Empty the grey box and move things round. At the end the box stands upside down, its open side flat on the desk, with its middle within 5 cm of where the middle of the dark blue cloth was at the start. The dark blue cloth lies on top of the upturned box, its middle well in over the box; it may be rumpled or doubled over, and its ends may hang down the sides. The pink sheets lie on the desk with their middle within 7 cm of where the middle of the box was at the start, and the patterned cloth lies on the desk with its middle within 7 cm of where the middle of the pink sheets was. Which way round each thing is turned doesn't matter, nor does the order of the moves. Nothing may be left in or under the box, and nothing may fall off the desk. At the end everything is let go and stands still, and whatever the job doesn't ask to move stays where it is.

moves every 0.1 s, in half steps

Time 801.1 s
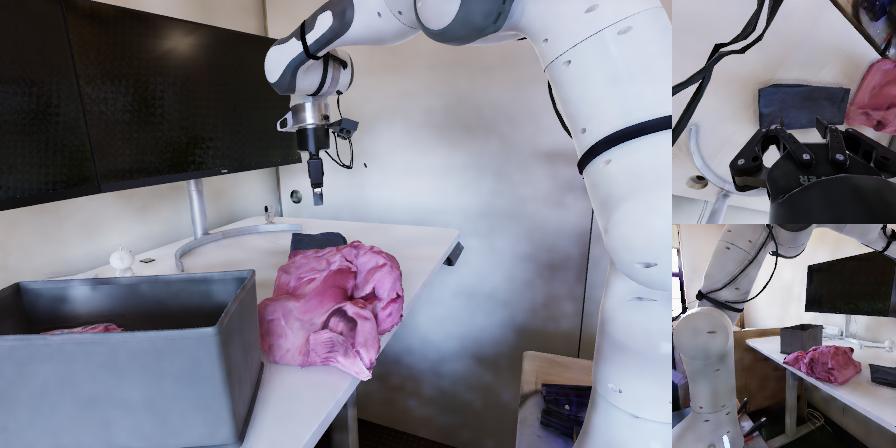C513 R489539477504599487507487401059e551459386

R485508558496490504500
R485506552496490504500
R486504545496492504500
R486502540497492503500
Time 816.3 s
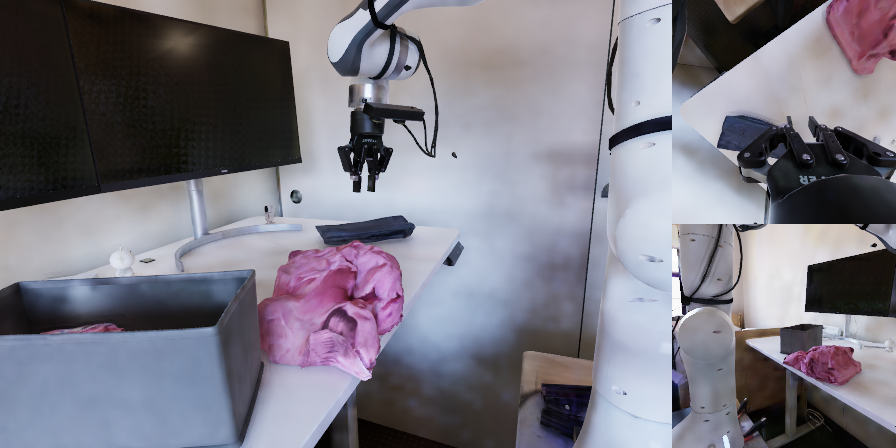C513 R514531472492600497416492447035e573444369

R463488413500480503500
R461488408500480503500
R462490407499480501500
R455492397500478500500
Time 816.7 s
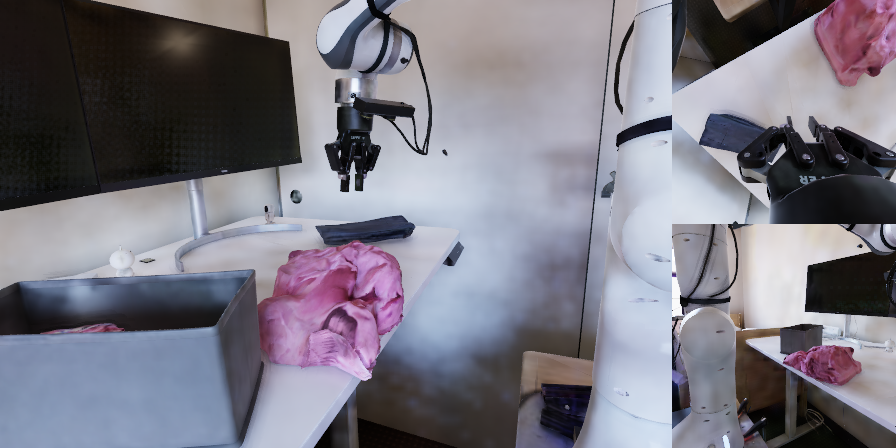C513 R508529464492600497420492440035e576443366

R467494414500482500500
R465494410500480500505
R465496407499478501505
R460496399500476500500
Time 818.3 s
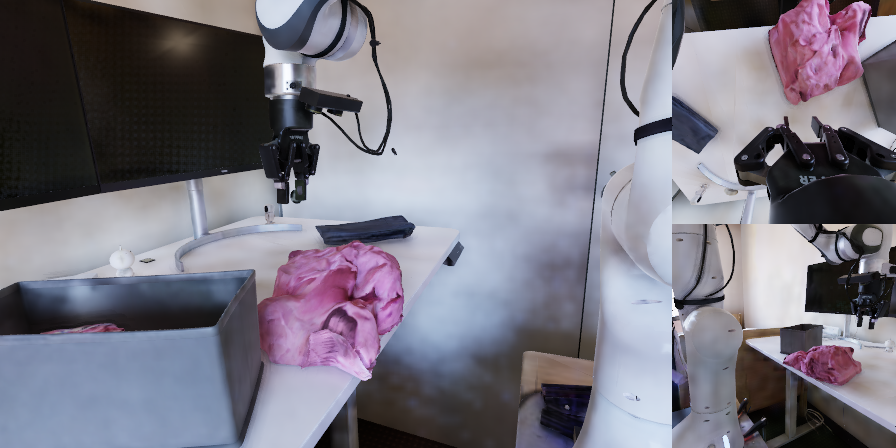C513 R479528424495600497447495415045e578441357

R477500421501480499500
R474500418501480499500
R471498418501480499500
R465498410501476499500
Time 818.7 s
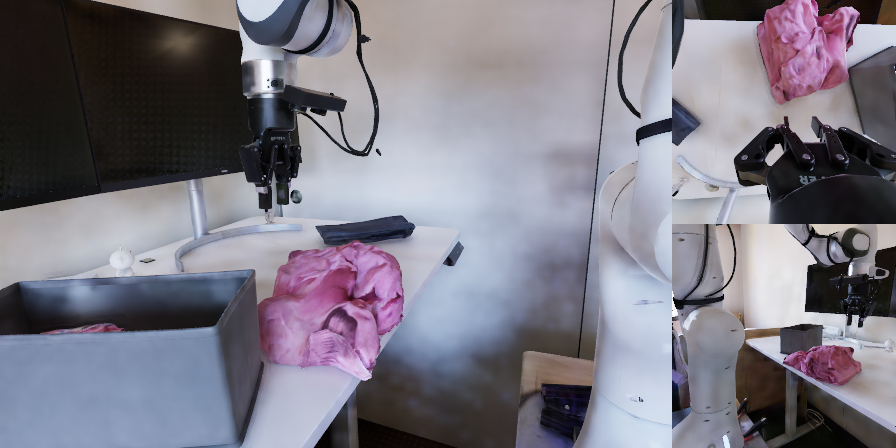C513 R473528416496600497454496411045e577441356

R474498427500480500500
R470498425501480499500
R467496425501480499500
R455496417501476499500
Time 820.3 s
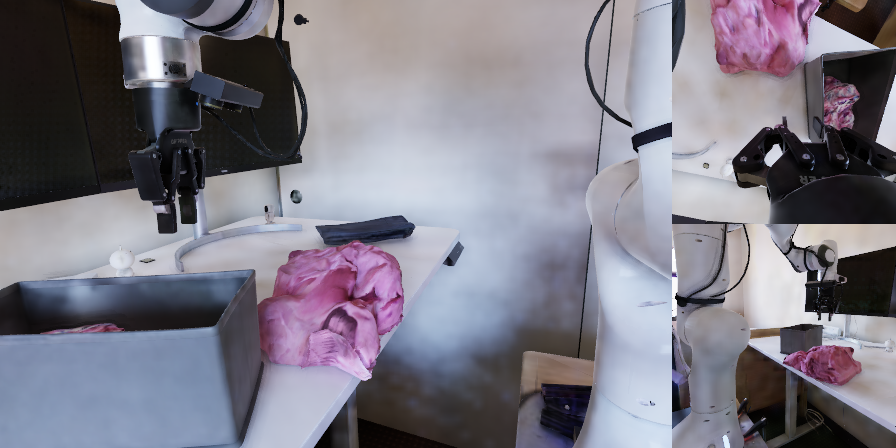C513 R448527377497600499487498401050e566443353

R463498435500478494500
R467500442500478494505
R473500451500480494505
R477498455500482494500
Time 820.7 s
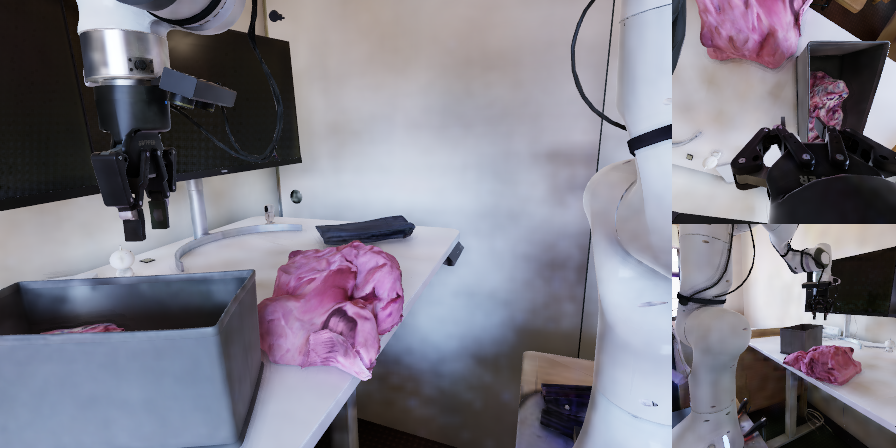C513 R441527368498600499495499400055e561445352

R481498459501482496500
R486498463501484496500
R490498468500486494500
R493498470500486494500
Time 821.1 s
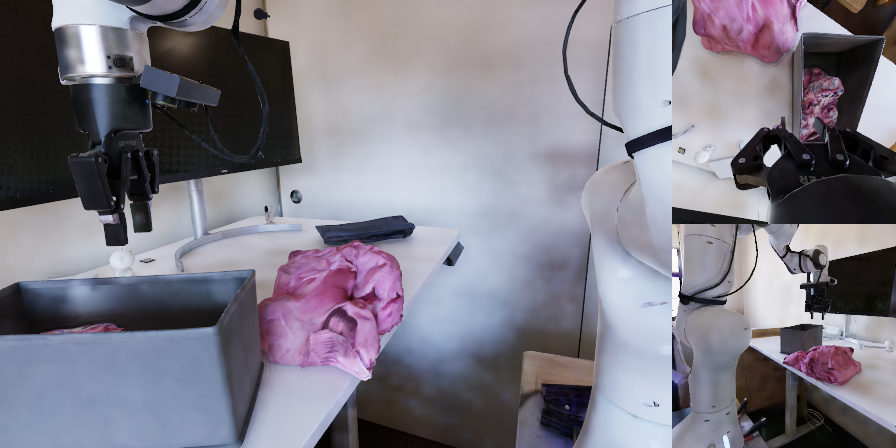C513 R438526364498600500499500400055e558446352

R493498473500486494500
R493498473499486496500
R493500473499486496500
R497500477499488496500
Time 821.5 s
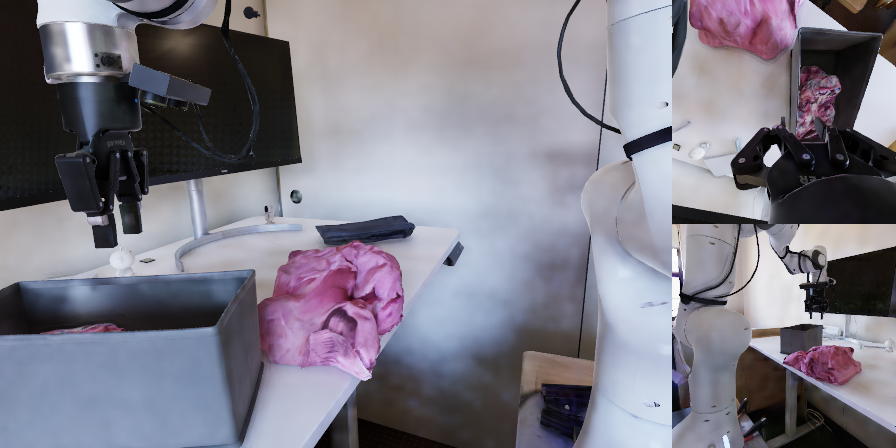C513 R436526362498600500501500400055e556446352

R501500482499490496500
R504498484500490494500
R506498486500490494500
R506498486500492497500
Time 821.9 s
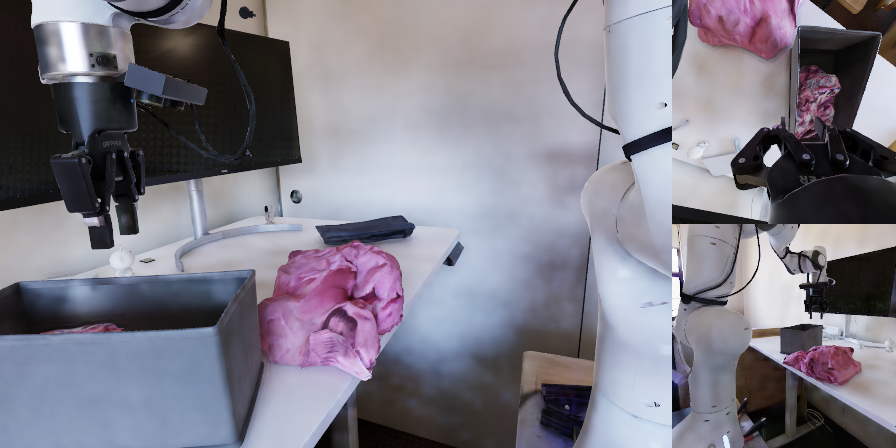C513 R436526361499600500502500400055e556447352

R506498486500492497500
R506500489500492497500
R506500491
R503500497
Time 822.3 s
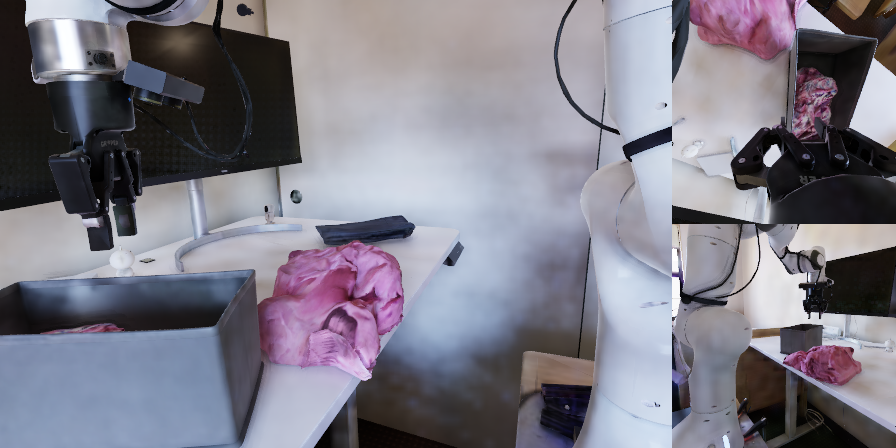C513 R436526359500600500505500400055e555447352

hold
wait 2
R511528506500506500500
R521556510500510500500
R524562510500512500500
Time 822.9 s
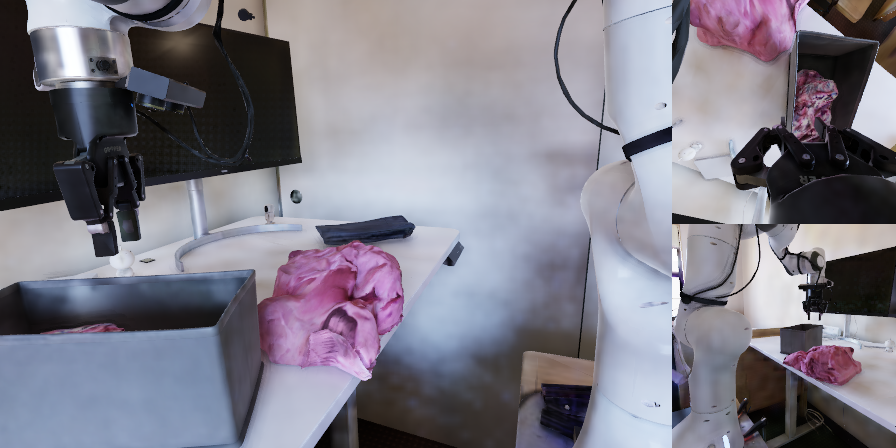C513 R438529360502600500505500400055e555447352

R517580508500510503500
R510590507500510506500
R504572504500508506500
R503566506500508506500
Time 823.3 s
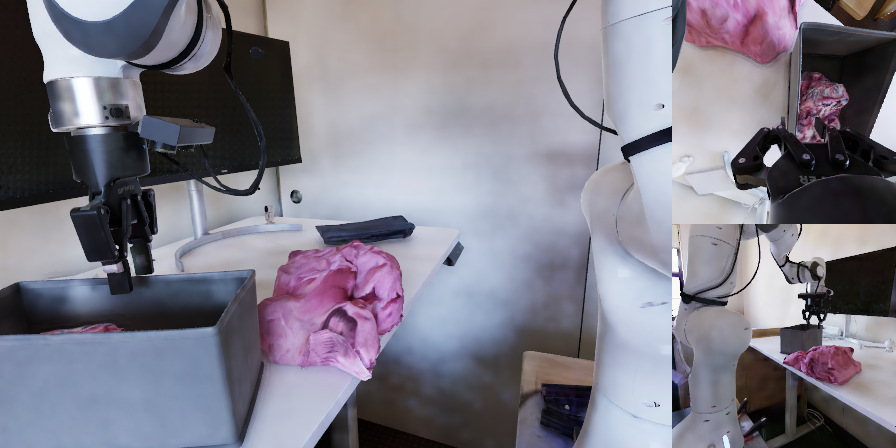C513 R440540360503600500504499400055e554447352

R500558506501508507500
R500542506500508508460
R500528506501506507460
R503514506501506507460
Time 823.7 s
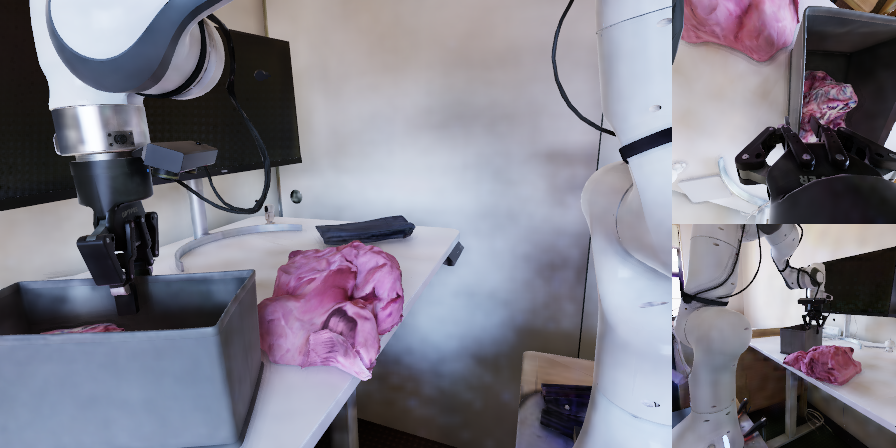C513 R439546360503600499504499400037e553448352

R500506506501506507460
R500504506501506507467
R500506506501506507477
R503504503500506506487
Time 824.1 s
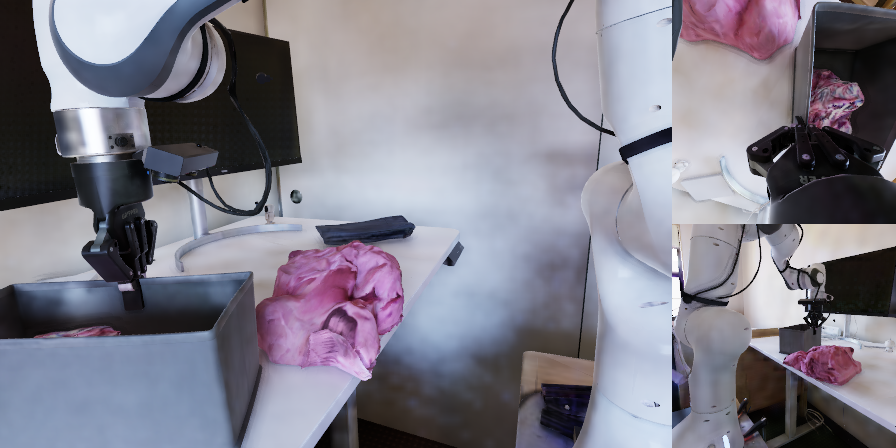C513 R439546361501600500503500400004e553448352

R508502500
R508502500
R508502500
R508502500
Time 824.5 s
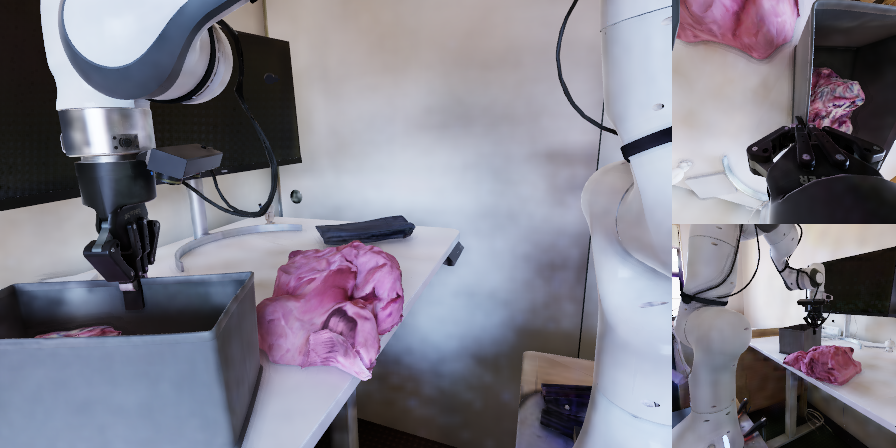C513 R439546361499600500501500400004e554447352

R506502500
R504502499
hold
R501470499
R501438499
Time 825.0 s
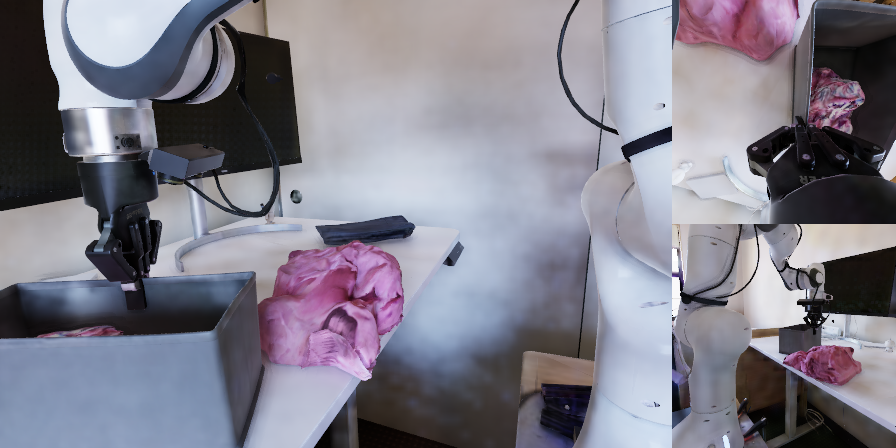C513 R440546361499600500501500400004e555447352

R501406499
R499376499
R494356497
R491352497
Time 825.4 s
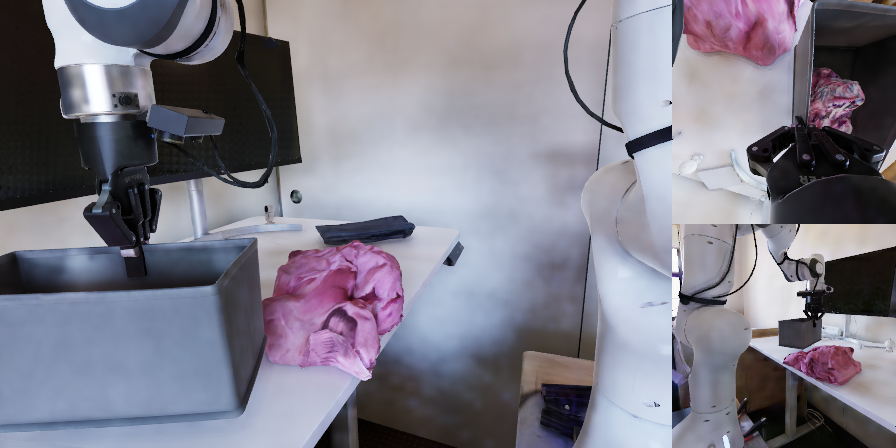C513 R441536361500600501500501400004e558446352

R490356496
R489362497
R487398496
R487430496
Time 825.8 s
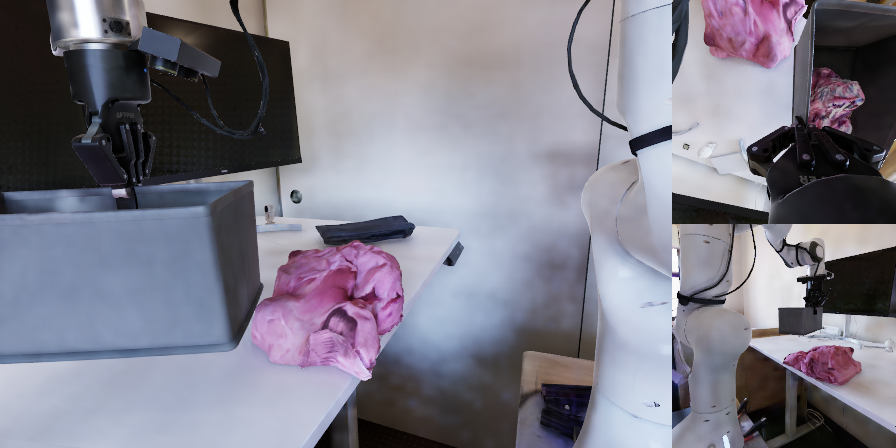C513 R441518361499600501500501400004e561445351

R487460496
R487474496
R487476496
R487476496
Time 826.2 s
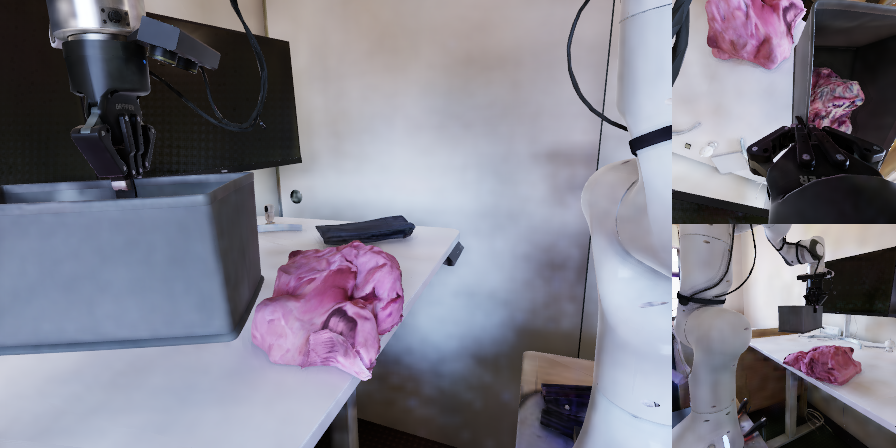C513 R441517361500600501500501400004e561445351

R484476496
R482478496
R484484496
R489490497
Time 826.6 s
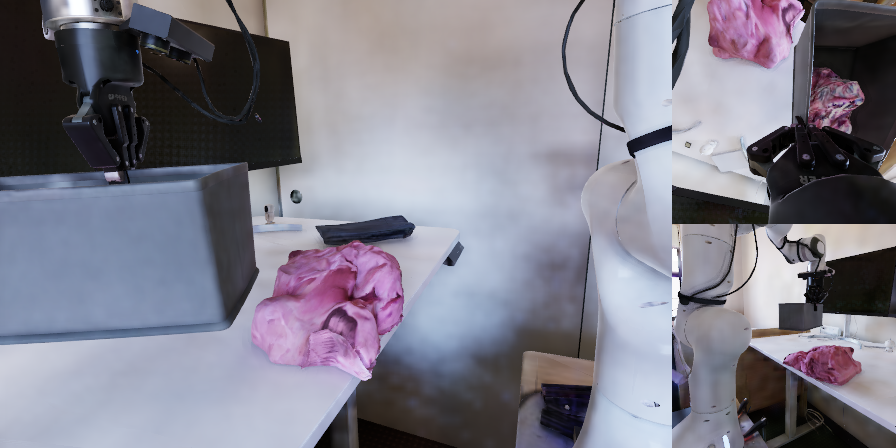C513 R440514361500600500500500400004e559445351

R496496499
hold
hold
hold
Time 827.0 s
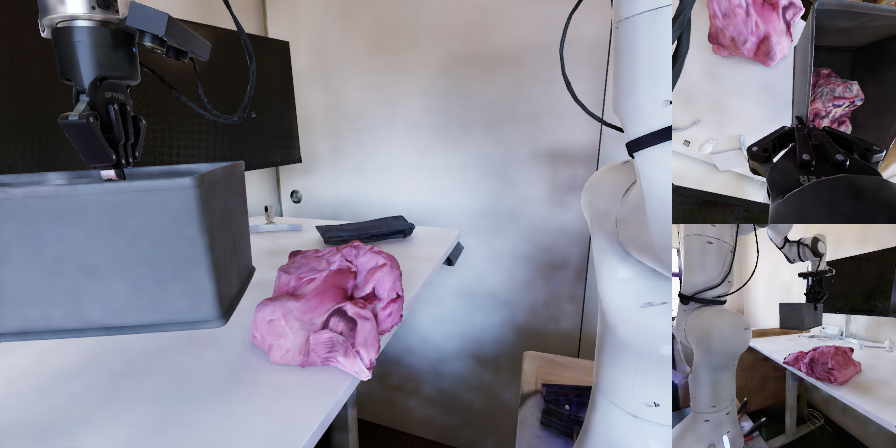C513 R439514361500600500501500400004e559446352

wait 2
R511500523500516500496
R522500546500532500496
R529500568500546500496
R536500577500554500496
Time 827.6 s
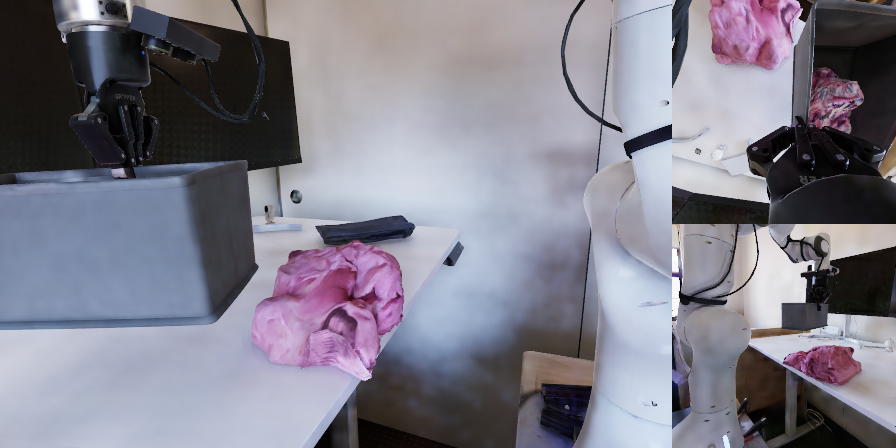C513 R440514367500600499488499401004e559446353

R542500577500558500496
R544500575501558501496
R547500572501558501496
R549500570501558501496
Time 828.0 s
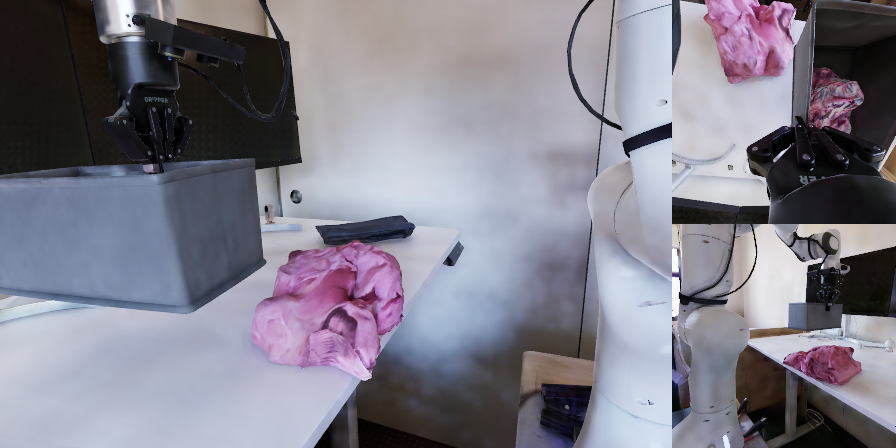C513 R443514378501600499465500406004e560445354

R547500572501560501496
R546500570501560501496
R544502572501560501496
R543502570500560503496
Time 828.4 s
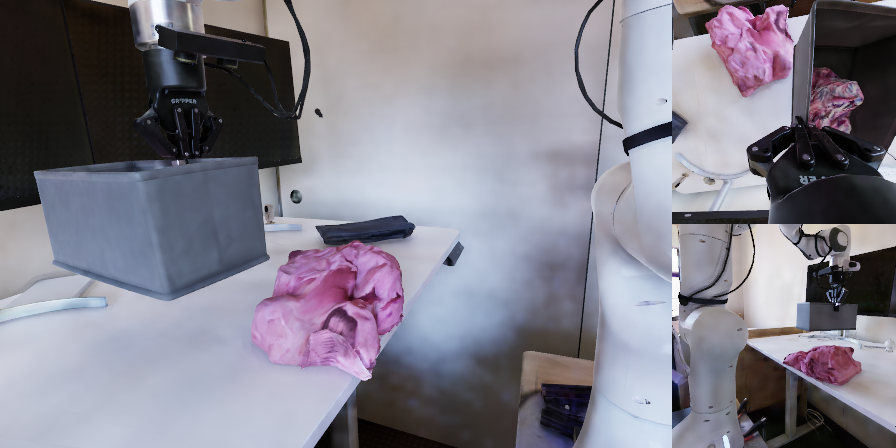C513 R448514390501600500441500419004e562445356

R543502570500560503496
R543502570500558503496
R542500572501558501496
R540500570501558501496
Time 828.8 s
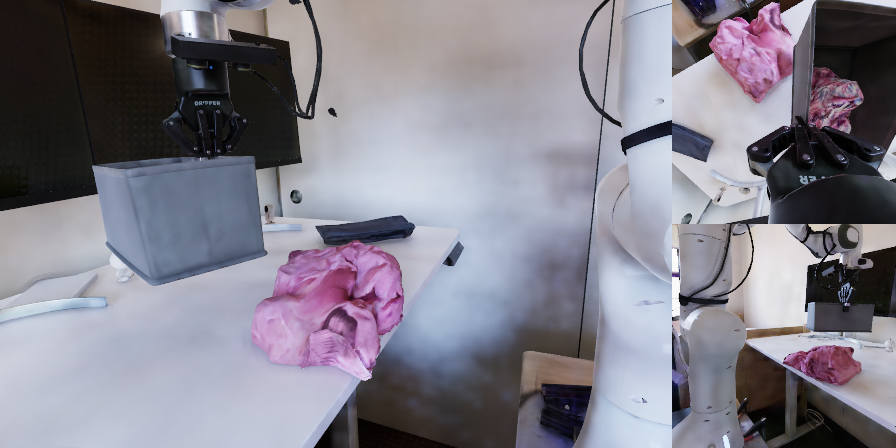C513 R454514403501600499419500441004e564444358

R540502570501560501496
R539502569501560501496
R537502570501560501496
R536502572501560501496
